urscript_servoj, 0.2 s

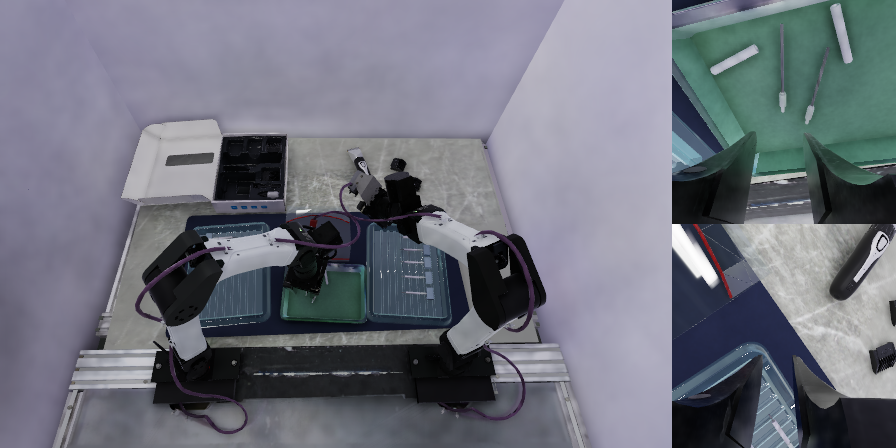R joints 22 92 53 -2 -9 -36, 387 -135 106, 63 43 -65, 75 -55 36, 25. L joints -55 102 66 -48 -5 -37, 178 56 46, 14 -3 -99, -28 -96 -1, 39. Camera -177 2 965, 52 -3 -86, -2 -100 3
servoj([0.3852, 1.6101, 0.9229, -0.0369, -0.1585, -0.6271]) # right
rq_move(179) # right
servoj([-0.9614, 1.7879, 1.1518, -0.8353, -0.0960, -0.6429]) # left
rq_move(138) # left

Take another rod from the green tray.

servoj([0.3875, 1.6179, 0.9265, -0.0450, -0.1478, -0.6286]) # right
rq_move(177) # right
servoj([-0.9643, 1.7834, 1.1810, -0.8188, -0.1240, -0.6603]) # left
rq_move(140) # left
